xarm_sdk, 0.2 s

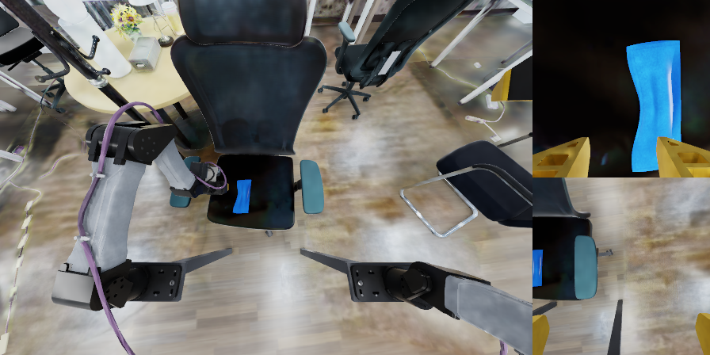R 270 -356 713, 45 0 -89, -2 -100 -2, 93. L 340 227 132, 33 -28 -90, -9 -96 26, 39. Camera 97 0 848, 38 0 -93, 0 -100 0
right.set_servo_cartesian([270.5, -356.0, 713.2, -179.0, -27.0, -1.6])
right.set_gripper_position(850)
left.set_servo_cartesian([339.6, 226.7, 131.8, 163.8, -20.1, 0.5])
left.set_gripper_position(358)

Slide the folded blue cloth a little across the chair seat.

right.set_servo_cartesian([270.4, -356.0, 713.4, -179.0, -27.0, -1.6])
left.set_servo_cartesian([339.0, 233.5, 196.3, 169.2, -21.5, -1.5])
left.set_gripper_position(363)
